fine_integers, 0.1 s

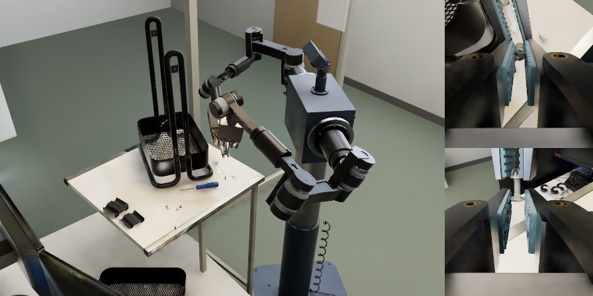R 364 13 161, -6 86 -50, 100 7 0, 11. L 362 33 192, 4 -44 -90, -98 17 -13, 8. Camera 539 1559 1251, -9 -82 -56, -99 10 0
36367,1328,16085,-15212,-16272,-8812,1111,36156,3321,19184,17895,-21995,5482,841

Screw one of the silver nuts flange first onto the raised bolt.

36373,1308,16040,-15213,-16267,-8817,0,36132,3241,19097,16389,-23497,5891,0
